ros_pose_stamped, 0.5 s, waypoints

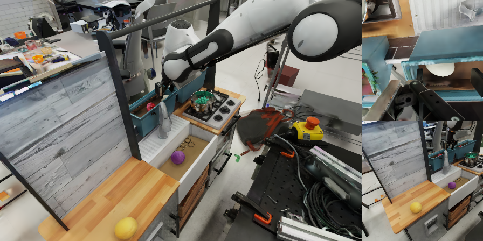R 838 -118 170, 31 -7 -95, 6 100 -6, 68. Camera 299 471 686, 46 -60 -65, -79 -61 0
pose: {position: {x: 0.8380, y: -0.1182, z: 0.1705}, orientation: {x: 0.026, y: 0.987, z: -0.032, w: 0.156}}
gripper: {position: 0.0681}

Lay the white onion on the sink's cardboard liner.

pose: {position: {x: 0.8506, y: -0.1190, z: 0.1410}, orientation: {x: 0.014, y: 0.987, z: -0.022, w: 0.158}}
gripper: {position: 0.0684}
